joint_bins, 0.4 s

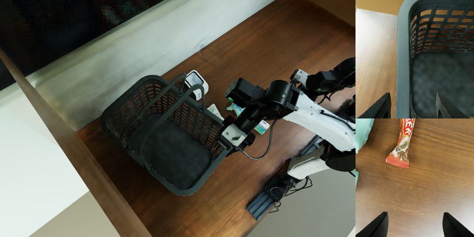R joints 58 85 68 -55 20 44, 217 -2 164, 45 9 -89, 20 -98 1, 48. L joints 23 84 99 -85 -39 -71, 220 461 322, -1 68 -74, 98 15 12, 43. Camera 121 720 1011, 35 -28 -89, -64 -77 -1

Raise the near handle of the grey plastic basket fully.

128 128 128 128 128 128 124 129 126 122 128 128 130 107
